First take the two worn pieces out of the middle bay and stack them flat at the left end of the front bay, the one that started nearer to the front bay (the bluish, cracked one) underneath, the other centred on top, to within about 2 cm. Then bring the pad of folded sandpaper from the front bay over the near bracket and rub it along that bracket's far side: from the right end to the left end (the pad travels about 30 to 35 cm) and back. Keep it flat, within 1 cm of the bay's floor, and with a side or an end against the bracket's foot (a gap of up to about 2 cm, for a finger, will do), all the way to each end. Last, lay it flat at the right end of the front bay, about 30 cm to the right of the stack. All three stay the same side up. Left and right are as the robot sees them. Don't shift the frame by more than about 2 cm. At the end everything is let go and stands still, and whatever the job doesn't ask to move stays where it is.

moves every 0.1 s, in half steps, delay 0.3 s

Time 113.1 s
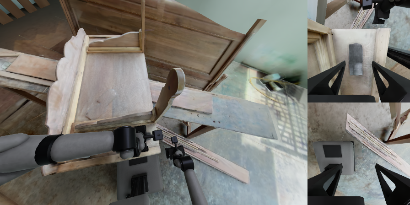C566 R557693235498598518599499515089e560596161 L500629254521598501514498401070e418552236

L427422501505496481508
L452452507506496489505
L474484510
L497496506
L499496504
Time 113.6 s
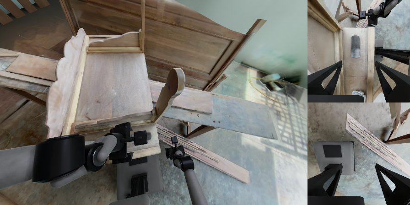C566 R557693235498598518599499515089e560596161 L486609251536593503514497401088e399533223

hold
L499498504
hold
hold
hold
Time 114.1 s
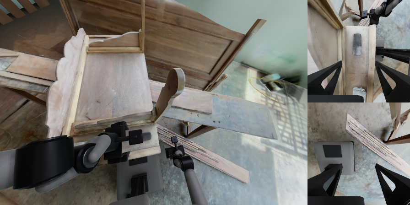C566 R557693235498598518599499515089e560596161 L484607252536593504516498401089e397530220

hold
hold
hold
hold
hold
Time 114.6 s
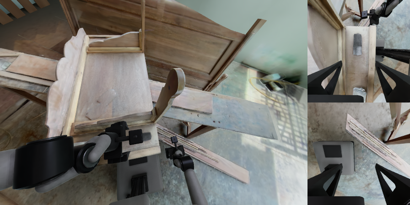C566 R557693235498598518599499515089e560596161 L484607252537593504516498401089e397530220

hold
hold
hold
hold
hold
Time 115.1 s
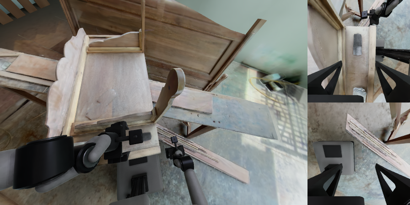C566 R557693235498598518599499515089e560596161 L484607252537593504516498401089e397530220

done
